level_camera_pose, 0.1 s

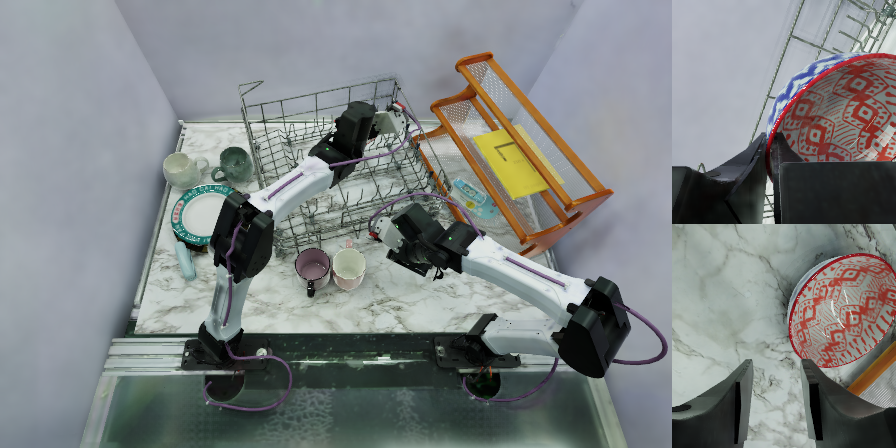R 205 835 378, -16 90 41, 43 -31 85, 36. L 45 675 700, 21 23 95, 48 82 -31, 6. Camera 948, 1 87 49, 100 -1 0
R551709344484590541543469585036 L511669425521523595548582469006

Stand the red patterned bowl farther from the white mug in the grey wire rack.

R553709347488589544544465583036 L508671425516524596548583471000
